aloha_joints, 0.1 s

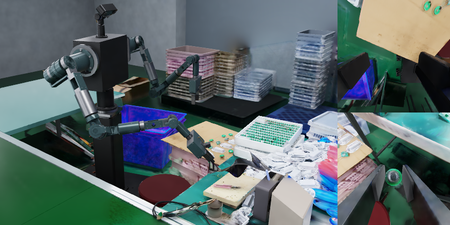R joints -57 77 60 -74 19 55 9, 694 -205 -13, 66 18 -73, 28 -96 1, 27. L joints -110 -88 102 -115 -9 132 -17, 432 420 71, 1 -2 -100, 1 -100 2, 80. Camera 1027 -1740 801, -32 88 -34, 94 34 0
[-1.915, -1.535, 1.776, -2.000, -0.151, 2.308, -0.296, 1.00, -0.995, 1.337, 1.052, -1.291, 0.340, 0.963, 0.162, 0.34]

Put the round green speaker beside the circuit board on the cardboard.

[-1.915, -1.535, 1.776, -2.000, -0.151, 2.308, -0.296, 1.00, -1.028, 1.455, 0.968, -1.230, 0.286, 0.906, 0.141, 0.20]
